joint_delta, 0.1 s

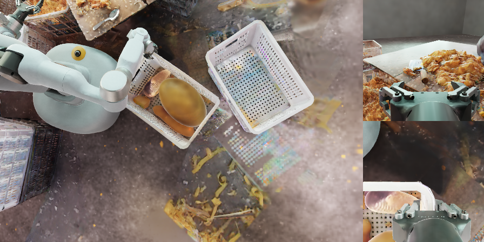R joints -84 8 10 97 11 -23 -42, 287 -475 248, 8 6 -100, 92 -38 5, 32. L joints 105 -79 -33 -128 -9 14 4, 416 201 438, 95 -15 -28, -15 -99 0, 102. Camera -41 -905 1438, -1 14 -99, 26 -96 -14

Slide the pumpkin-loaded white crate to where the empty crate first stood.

R451464491527541512539498
